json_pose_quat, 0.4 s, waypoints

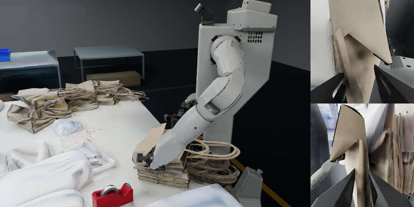R 268 76 181, 38 80 -47, -20 -42 -88, 32. L 321 398 178, -3 -88 -47, -2 -47 88, 61. Base. Head 0 52. Camera 208 1724 960, 10 -93 -34, -99 -10 0
{"right": {"position": [0.268, 0.076, 0.181], "rotation": [0.504, -0.835, 0.191, -0.115], "gripper": 0.032}, "left": {"position": [0.321, 0.398, 0.178], "rotation": [0.516, 0.856, -0.016, -0.006], "gripper": 0.061}, "base": [0.000, 0.000, 0.000], "head": [0.001, 0.908]}

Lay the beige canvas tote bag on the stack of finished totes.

{"right": {"position": [0.268, 0.075, 0.181], "rotation": [0.499, -0.837, 0.190, -0.116], "gripper": 0.000}, "left": {"position": [0.323, 0.420, 0.178], "rotation": [0.517, 0.856, -0.016, -0.005], "gripper": 0.062}}
